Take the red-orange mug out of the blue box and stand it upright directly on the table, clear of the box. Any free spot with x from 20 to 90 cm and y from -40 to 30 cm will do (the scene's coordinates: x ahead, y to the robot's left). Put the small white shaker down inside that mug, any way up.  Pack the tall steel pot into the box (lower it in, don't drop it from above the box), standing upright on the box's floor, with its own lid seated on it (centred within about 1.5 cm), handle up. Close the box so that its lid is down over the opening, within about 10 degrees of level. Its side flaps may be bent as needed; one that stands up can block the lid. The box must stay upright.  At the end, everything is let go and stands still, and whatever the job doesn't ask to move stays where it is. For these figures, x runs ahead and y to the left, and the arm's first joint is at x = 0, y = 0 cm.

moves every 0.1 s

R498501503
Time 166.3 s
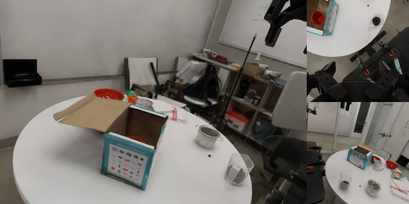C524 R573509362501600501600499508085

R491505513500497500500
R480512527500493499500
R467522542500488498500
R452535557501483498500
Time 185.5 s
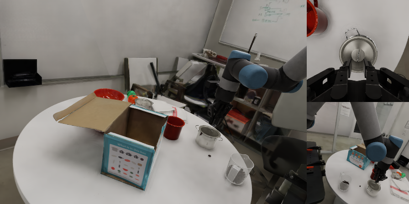C524 R588601449500600500587500549023

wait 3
R499505501500504500500
R499509502500508500500
R499513503500511500500
R499516503500512500500
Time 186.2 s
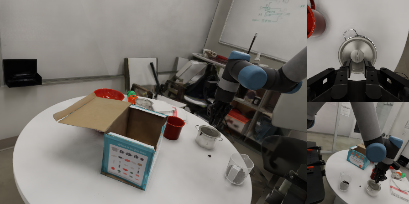C524 R589602449500600500589500546023

R499515502499510500500
R499515501499507500500
R499515500499505500500
R499514500499503500500
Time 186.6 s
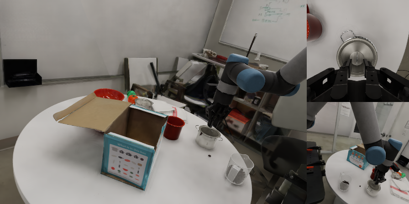C524 R589605450500600500592500538023

R499514500
R499514500
R499513500
R499511499
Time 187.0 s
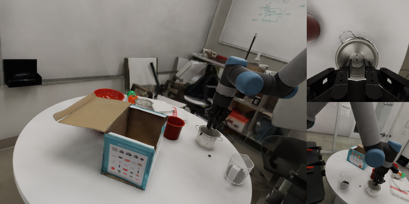C524 R589608450500600500593500537023

R499509499
R499507499
R499506499
R499505499
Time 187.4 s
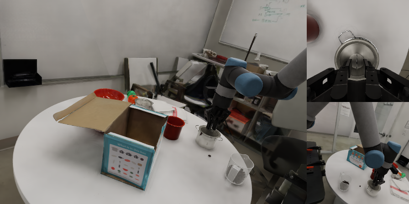C524 R589609450500600500593500537023

R499504499
R499503499
R499502500
R499501500
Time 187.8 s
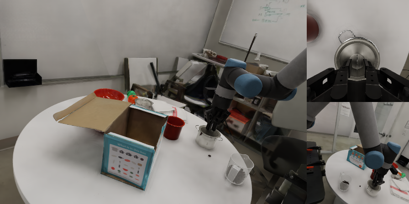C524 R589610450500600500593500537023

R499501500500500500476
R499500500500500500476
R500495500501500500476
R500491500
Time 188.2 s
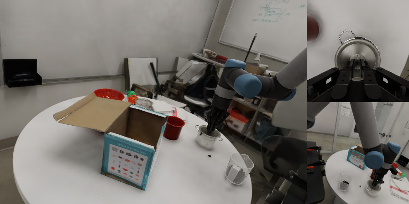C524 R588610450500600499593500537012

R500486500501500500488
R500482500
R500485500
R501488499
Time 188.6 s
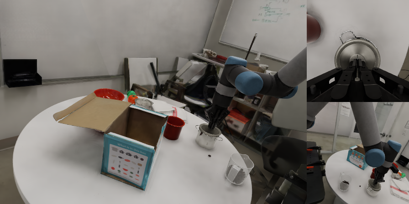C524 R588607450500600500593500537003

R501492499
R501495499
R501496499
R501497499
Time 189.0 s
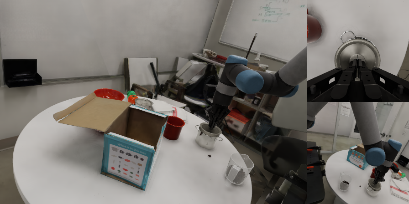C524 R588606450500600500593500537003

R501497499
R501498499
hold
hold
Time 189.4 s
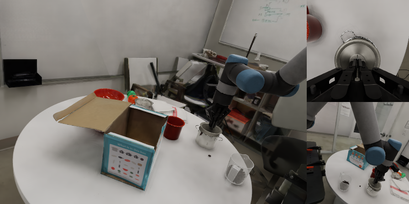C524 R588605449500600500593500537003

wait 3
R496500497500499500497
R491499492500498500497
R487498488500497500497
R484497486500497500497
R483496485500496500497
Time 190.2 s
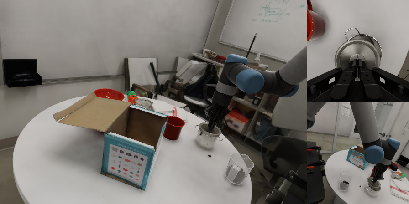C524 R586605447500600500592500539003

R482496484500496500497
R482496484500496501497
R482496483500496501497
R481496483500496501497
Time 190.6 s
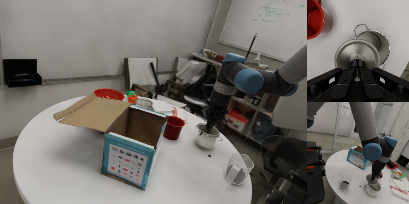C524 R583604443500600500591500542003

R481496483500496500497
R480496483500496500497
R480496483500496500497
R481497483501496500497
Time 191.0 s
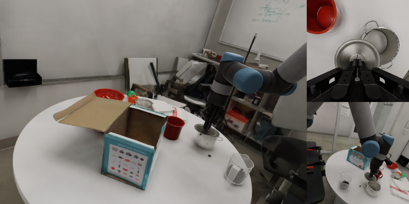C524 R578603439500600499589500545003

R481498483501496500497
R482500483501495500497
R482502484501495500497
R482505484500495500497
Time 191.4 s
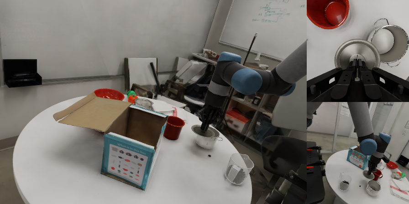C524 R575603435500600500588500548003

R483508485500495500497
R484511486500495500497
R485515487500495501497
R487519488500495500497
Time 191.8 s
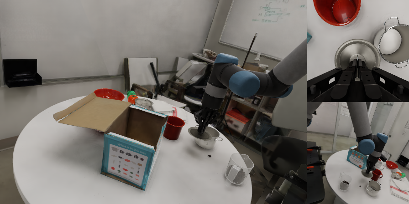C524 R571605432500600500586500551003

R488521489500495500497
R489523490500495500497
R491524491500495500497
R492525492500496500497
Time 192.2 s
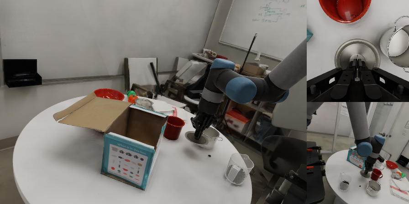C524 R569609430500600500584500554003

R493525492500496500497
R493526492500496500497
R493526493500496500497
R493526493499496500497
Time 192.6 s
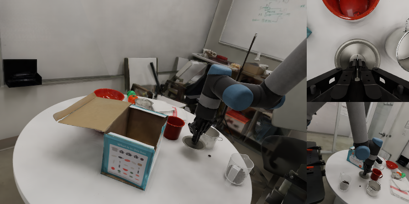C524 R567615428500600500582500557003

R493526493499496500497
R494526494499497500497
R495526496
R496524497
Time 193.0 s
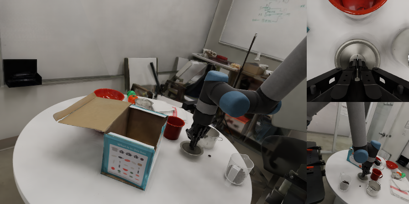C524 R566621426500600500581500559003

R497522499
R497517499
R498513500
R498508500
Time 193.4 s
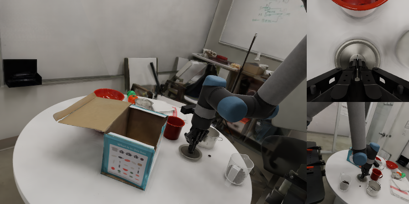C524 R566625426500600500580500559003

R498506500
R498504500
R498503500
R498503500500499501519
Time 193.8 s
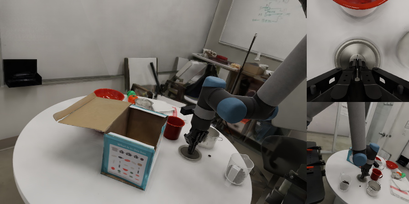C524 R566626426500600500580500560003

R498502500500499501519
R498496500500499501519
R499490500500499500519
R499484499500497500510
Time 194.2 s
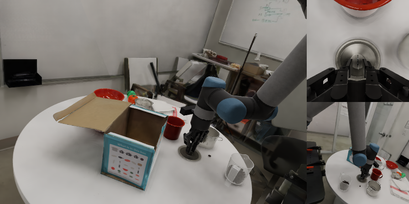C524 R566626426500600500580500560022

R499480499500494500500
R499478497500490500500
R498477496500487500500
R497476495500482500500
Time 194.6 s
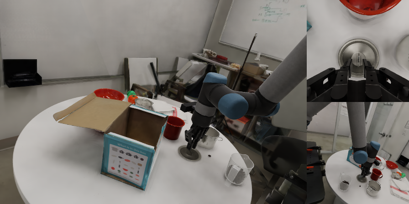C524 R565621426500600500575500566022

R497476494500479500500
R496476493500476500500
R496477493500474500500
R496477492500473500500
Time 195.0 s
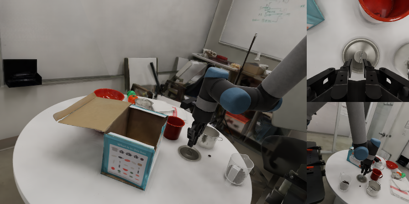C524 R564617425500600500563500578022

R496477492500473500500
R497482494500480500500
R498487495500486500500
R499491497500492500500
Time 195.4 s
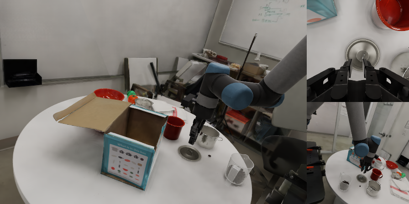C524 R563613424500600500545500589022

R500494497500496500500
R500496498
R501496498
R501497498
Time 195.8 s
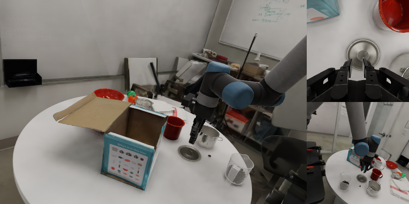C524 R563612423500600500543500590022

R500498499
hold
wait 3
R505499510
R518495533500497500500
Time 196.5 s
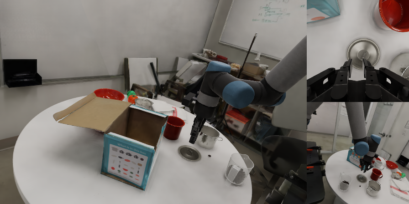C524 R564611424500600500543500590022

R538488563500493500500
R560482591500489500500
R579477606500486500500
R567481586500489500500
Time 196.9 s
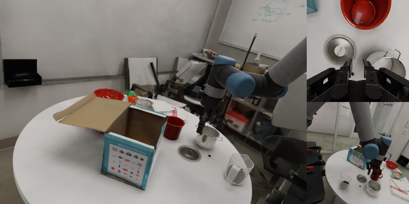C524 R575607442500600500536500593022

R569481579500489500500
R558484560500492500500
R542489542500494500500
R528494526500496500500
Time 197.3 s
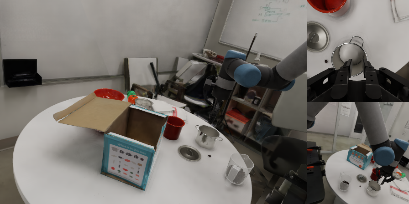C524 R589602458500600500529500596022

R516498514
R508501507
R504502504
R503503502
